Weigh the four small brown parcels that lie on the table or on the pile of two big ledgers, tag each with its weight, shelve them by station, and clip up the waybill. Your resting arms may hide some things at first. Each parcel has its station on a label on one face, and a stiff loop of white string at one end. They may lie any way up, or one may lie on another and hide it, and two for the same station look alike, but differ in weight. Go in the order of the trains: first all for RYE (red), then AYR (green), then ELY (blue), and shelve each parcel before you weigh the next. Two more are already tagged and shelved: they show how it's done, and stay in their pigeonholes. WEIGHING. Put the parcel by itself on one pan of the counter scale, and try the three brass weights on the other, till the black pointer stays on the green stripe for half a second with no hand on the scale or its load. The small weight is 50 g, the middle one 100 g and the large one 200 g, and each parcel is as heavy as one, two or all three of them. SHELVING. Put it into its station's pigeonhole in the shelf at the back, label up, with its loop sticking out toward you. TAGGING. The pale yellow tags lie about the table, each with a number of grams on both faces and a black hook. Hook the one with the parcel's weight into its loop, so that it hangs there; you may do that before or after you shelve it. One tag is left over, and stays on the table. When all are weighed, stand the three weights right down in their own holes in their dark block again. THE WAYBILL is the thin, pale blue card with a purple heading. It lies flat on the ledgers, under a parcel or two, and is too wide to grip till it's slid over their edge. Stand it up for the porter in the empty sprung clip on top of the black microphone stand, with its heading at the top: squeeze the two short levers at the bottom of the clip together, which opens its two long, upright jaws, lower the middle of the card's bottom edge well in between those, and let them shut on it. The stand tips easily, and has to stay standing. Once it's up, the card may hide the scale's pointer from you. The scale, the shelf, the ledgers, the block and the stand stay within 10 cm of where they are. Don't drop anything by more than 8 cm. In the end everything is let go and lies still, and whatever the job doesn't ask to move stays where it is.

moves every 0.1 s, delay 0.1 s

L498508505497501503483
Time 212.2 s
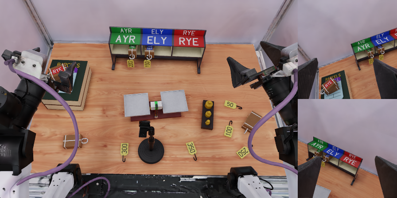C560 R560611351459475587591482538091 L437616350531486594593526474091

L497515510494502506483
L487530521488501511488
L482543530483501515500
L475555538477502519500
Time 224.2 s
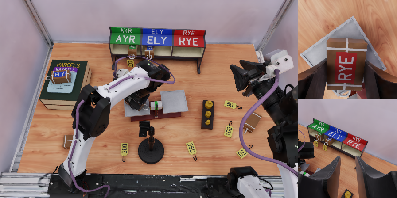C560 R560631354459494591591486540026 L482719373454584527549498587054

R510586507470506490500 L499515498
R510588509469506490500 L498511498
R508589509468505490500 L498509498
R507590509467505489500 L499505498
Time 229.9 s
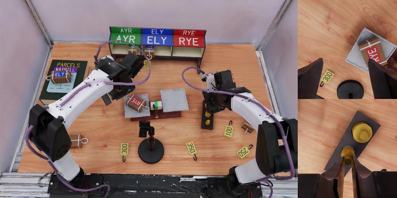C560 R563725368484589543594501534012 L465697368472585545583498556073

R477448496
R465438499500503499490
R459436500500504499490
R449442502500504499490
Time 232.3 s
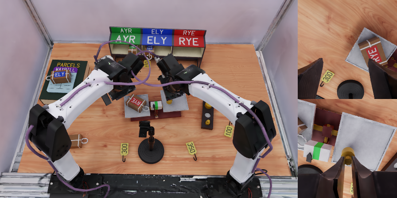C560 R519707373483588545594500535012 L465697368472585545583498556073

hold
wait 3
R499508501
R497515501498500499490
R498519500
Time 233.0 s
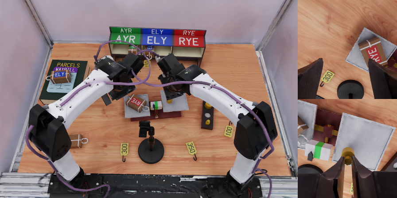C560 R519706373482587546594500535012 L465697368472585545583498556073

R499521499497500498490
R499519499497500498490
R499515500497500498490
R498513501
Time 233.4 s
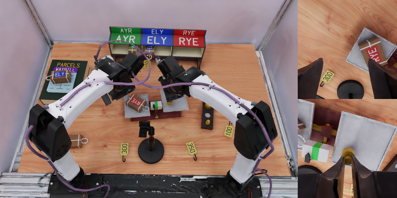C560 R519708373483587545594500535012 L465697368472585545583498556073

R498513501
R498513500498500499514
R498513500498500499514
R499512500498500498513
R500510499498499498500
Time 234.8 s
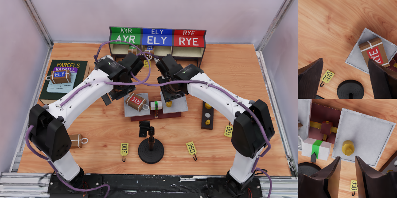C560 R519707372485589543594499535025 L465697368472585545583498556073

R503484496
R503486496
R502485497
R501485499
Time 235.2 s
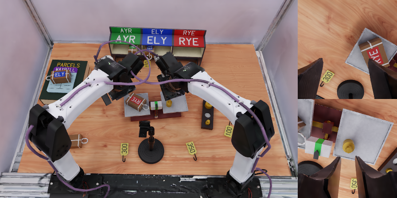C560 R519705372485589542594499535025 L465697368472585545583498556073

R500487500
R500490500
R500494500
hold
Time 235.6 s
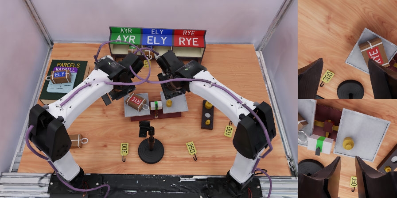C560 R519702372484589544594499535025 L465697368472585545583498556073

hold
R499502501
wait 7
L496504497497508501500
L492508493495515502500
R489496502504495504540 L482514485491525504500
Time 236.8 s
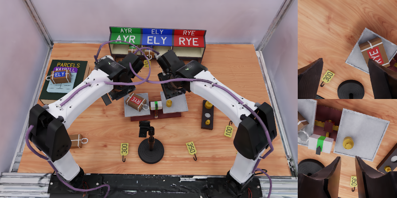C560 R519701372484588544594499535025 L465698368472585544584499554073

R478491503507490507540 L475517477487533505500
R465486502513482511537 L470514472485540505500
R457484498517475515510 L469512472483545505500
R454486493521469517506 L470514472481548506500
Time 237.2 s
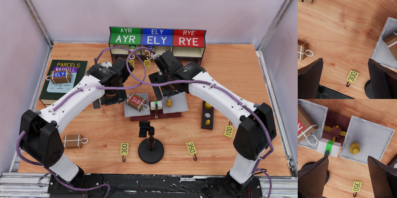C560 R513700372476585548591502541069 L455703362476589538594513531073

R452488491524464519500 L470516472480550507500
R452495493525463520500 L472518472480551507500
R452502495525462519500 L472517473480551506500
R459512499521467516500 L473516474480551506500
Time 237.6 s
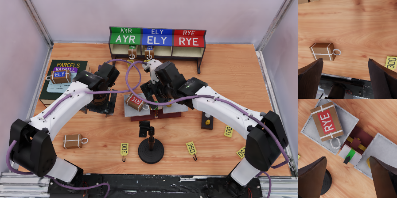C560 R502700368450571550575505566073 L444707354481594528596523487073

R464516501519471513500 L473516475480551506500
R473518502512480509500 L472517474480551506500
R481524502507487504500 L471518473479551506500
R488522501503492501500 L471519473479550507500
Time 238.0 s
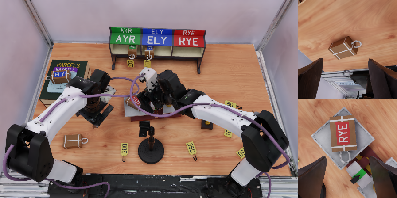C560 R494705369433558547559502581073 L435712348483597517579524444073

R494519498501494500500 L471520474479550507500
R496512497501494500500 L472523475479549507500
R497510496501494500500 L472525476479548507500
R498511496501495500500 L476528480482542506500
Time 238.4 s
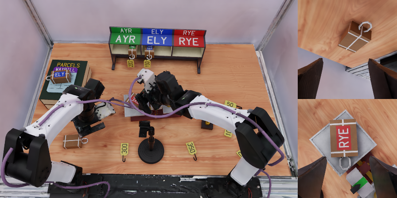C560 R492707370432557546557501582073 L425717341478597505545515412073

R499512496500495499500 L480529485485537505500
R499511496500496499500 L487527490489526502500
R500508497 L491526492492517500500
R500504498 L496518495495509499500
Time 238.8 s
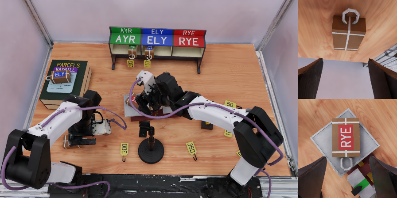C560 R492710369431557544554501584073 L419725336473596497515502401073

L499514495497506498500
L501509495497504498500
L501508494498503498500
L500507493497502498500
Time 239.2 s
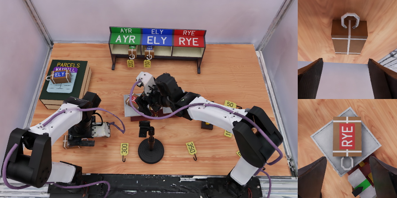C560 R492710369430557543553500585073 L418727337472596498511501401073

L500507492497502498500
L500505493497501498500
L501503495
L502501498
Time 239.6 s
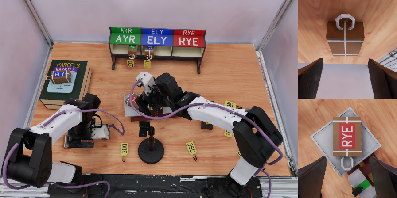C560 R492710369430557543553500585073 L418729335472596496509499400073

L502501498
L502501499
hold
hold
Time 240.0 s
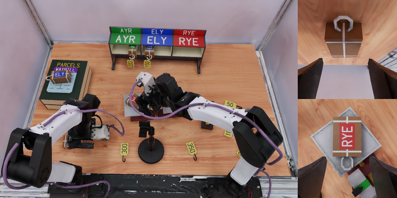C560 R492710369430557543553500585073 L418729335473596495509498400073

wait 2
R495505503500500501500
R489510506501500501500
R486515507
R485517508
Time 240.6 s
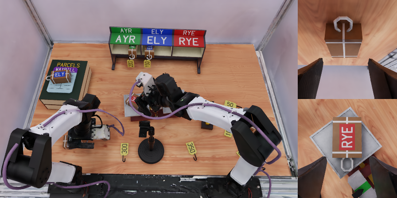C560 R491712369430558543552501585073 L418729335473596495509498400073

R487511507501500501500
R490505508
R492498508502501503500
R493496506
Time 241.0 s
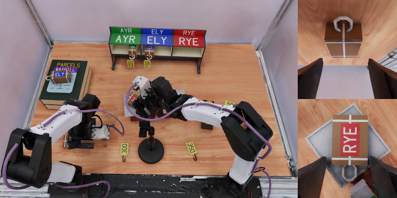C560 R489718369431559541552501586073 L418729335473596495509498400073

R494495505
R494494505
R495494505
R495495504
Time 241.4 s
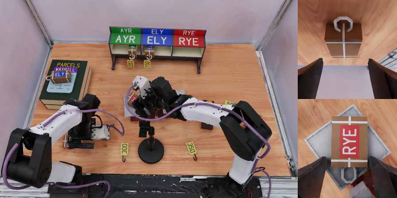C560 R488719370430558542552501586073 L418729335473596495509498400073

R495494504501500502465
R496494503501500501465
R497495502500500501475
R498499498499499500487
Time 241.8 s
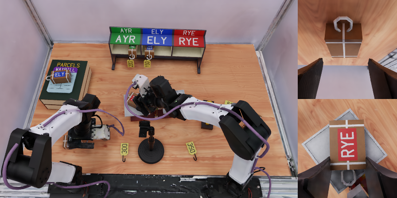C560 R487717371430557544553500585052 L418729335473596495509498400073

R499500498499499500487
R500500498499499500487
R500501498
R500501498
R500489499
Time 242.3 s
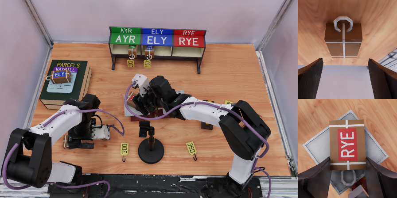C560 R487717371430557543553500585052 L418729335473596495509498400073

R499478500500500501490
R500470499500500500490
R501464498
R502467498
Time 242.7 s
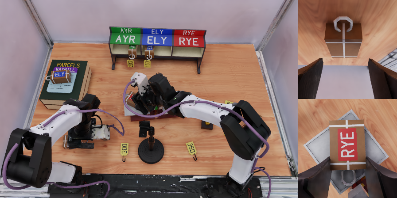C560 R487715371431559542553501585052 L418729335473596495509498400073

R502471498502500502490
R509469504503504502490
R516465511503509502490
R532454523504519502490
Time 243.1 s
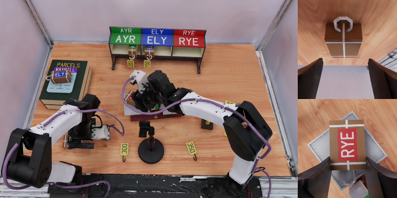C560 R487712371432561541553502585052 L418729335473596495509498400073

R546445534505528502490
R566447545506540502490
R581456551506549501490
R587474551506553500490
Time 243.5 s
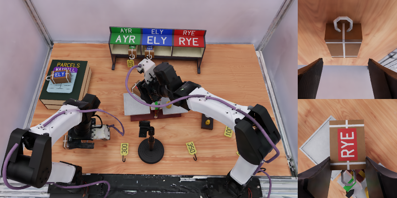C560 R497702378442560555570502572052 L418729335473596495509498400073

R587488549505555500490
R583502549504554500490
R581511549504553500490
R566517551503545499490
